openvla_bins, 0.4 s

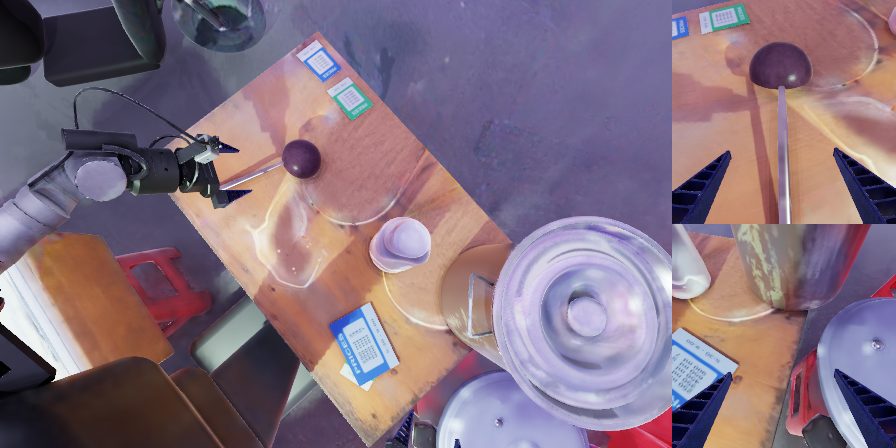R 200 416 592, 43 -59 68, 85 52 -7, 103. L -225 -128 700, 70 -15 70, 33 94 -12, 103. Camera 761, 1 -13 -99

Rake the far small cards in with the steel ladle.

128 128 128 128 128 128 255 128 130 142 128 128 127 137
